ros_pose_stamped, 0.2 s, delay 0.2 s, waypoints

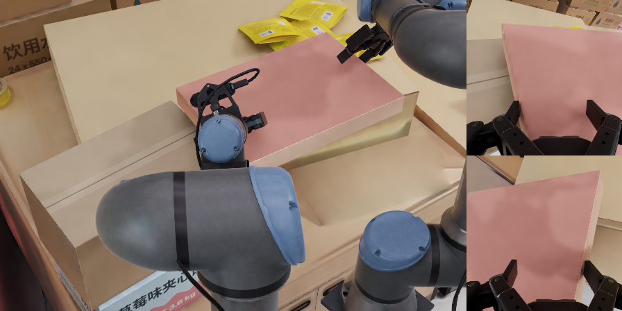R 391 -594 321, 40 50 -77, 2 -84 -54, 88. L 415 -254 308, 53 -56 -64, -49 -82 31, 88. Camera -373 455 1311, 52 -47 -71, -67 -74 0
right_pose: {position: {x: 0.3907, y: -0.5943, z: 0.3213}, orientation: {x: -0.939, y: 0.048, z: -0.197, w: 0.277}}
right_gripper: {position: 0.0876}
left_pose: {position: {x: 0.4147, y: -0.2544, z: 0.3083}, orientation: {x: 0.888, y: -0.181, z: 0.347, w: 0.243}}
left_gripper: {position: 0.0876}

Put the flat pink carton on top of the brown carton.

right_pose: {position: {x: 0.4012, y: -0.5656, z: 0.3220}, orientation: {x: -0.937, y: 0.059, z: -0.200, w: 0.281}}
right_gripper: {position: 0.0871}
left_pose: {position: {x: 0.4197, y: -0.2312, z: 0.3126}, orientation: {x: 0.883, y: -0.193, z: 0.346, w: 0.252}}
